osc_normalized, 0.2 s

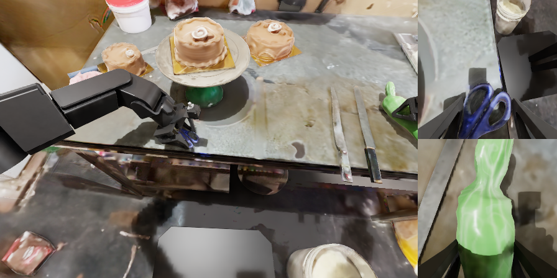R 607 -571 43, 39 8 -92, 18 -98 -1, 52. L 495 98 35, -15 -54 -82, -98 20 5, 61. Base. Camera 222 24 511, 49 2 -87, 4 -100 0

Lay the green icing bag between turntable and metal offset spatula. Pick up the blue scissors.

[0.026, 0.011, 0.216, 0.000, -0.023, -0.034, 0.01, -0.147, 0.015, 0.169, -0.019, 0.017, 0.021, 0.01, 0.000, 0.000, 0.000]
